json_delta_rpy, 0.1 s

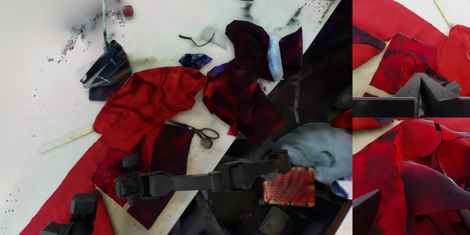R 424 254 46, 46 45 -76, 77 -63 9, 86. L 426 334 258, 44 -5 -89, 48 -83 29, 0. Camera 354 12 836, 10 -11 -99, -74 -67 0

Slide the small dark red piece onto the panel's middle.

{"right": {"position": {"x": -0.7, "y": 2.5, "z": -3.3}, "rotation": {"roll": -0.3, "pitch": 0.0, "yaw": 0.1}}, "left": {"position": {"x": 3.4, "y": 1.9, "z": -4.8}, "rotation": {"roll": -0.7, "pitch": 0.6, "yaw": 0.6}}}
